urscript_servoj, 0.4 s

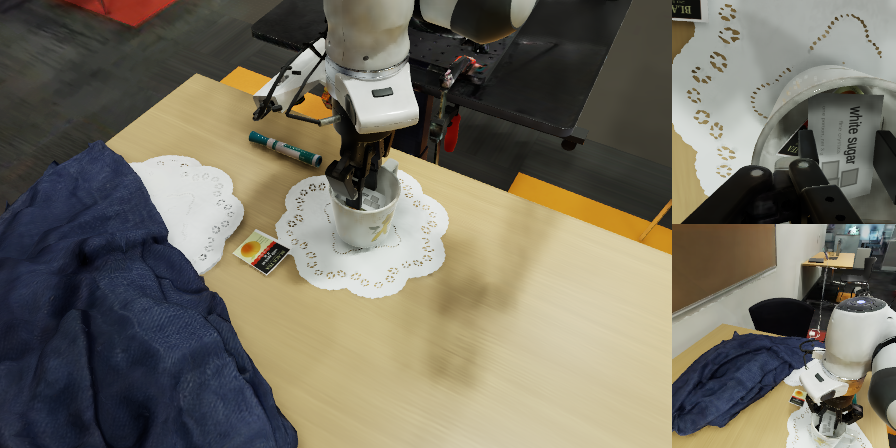R joints 29 27 -15 -138 23 162 -96, 472 81 79, 0 0 -100, -100 3 0, 36. Camera 937 309 615, -56 -32 -76, -49 87 -1
servoj([0.5068, 0.4637, -0.2697, -2.4127, 0.4076, 2.8341, -1.6772])
rq_move(150)

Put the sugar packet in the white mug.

rq_move(120)
